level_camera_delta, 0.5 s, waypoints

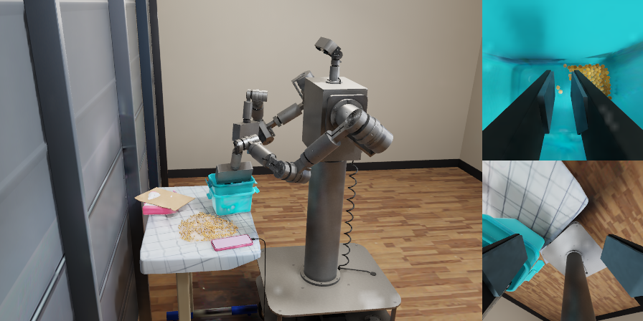R 15 681 1973, -8 99 -9, 61 12 78, 82. L -45 786 1791, -12 87 48, 97 0 25, 16. Camera 885, 0 34 94, 100 0 0

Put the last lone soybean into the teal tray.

R500500497500500500500 L504404409516501508499
